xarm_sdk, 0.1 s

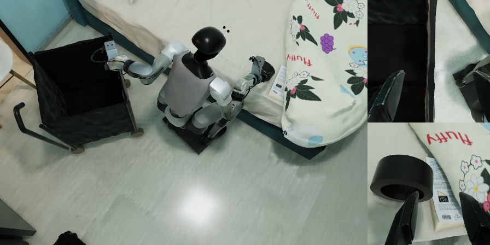R 335 -180 593, 89 -9 -45, 11 -91 40, 47. L -205 370 657, 26 48 -84, 88 -47 1, 78. Camera -557 -491 2068, 25 26 -93, 72 -70 -1
right.set_servo_cartesian([335.3, -180.4, 592.7, 138.3, -53.2, 42.4])
right.set_gripper_position(516)
left.set_servo_cartesian([-204.8, 370.0, 657.3, 179.3, -33.1, 62.6])
left.set_gripper_position(850)

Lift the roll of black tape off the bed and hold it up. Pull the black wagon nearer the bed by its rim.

right.set_servo_cartesian([336.6, -181.3, 585.2, 138.1, -53.4, 42.0])
right.set_gripper_position(509)
left.set_servo_cartesian([-205.6, 370.8, 645.9, 179.3, -33.2, 62.7])
